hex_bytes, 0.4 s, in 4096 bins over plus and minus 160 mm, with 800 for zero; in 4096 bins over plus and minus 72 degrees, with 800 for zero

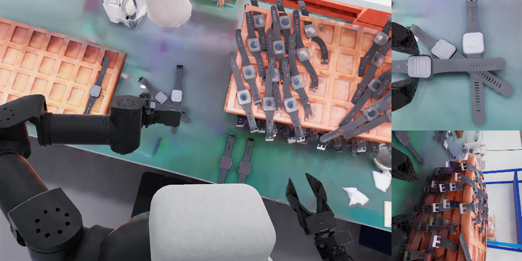R 312 974 27, -27 26 93, 96 0 28, 49. L -171 1091 285, 1 93 36, -14 36 -92, 38. Camera 1122, 0 98 18, 100 0 0

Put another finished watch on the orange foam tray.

80080080080080080076C67B6DD6177B481B97DFFF
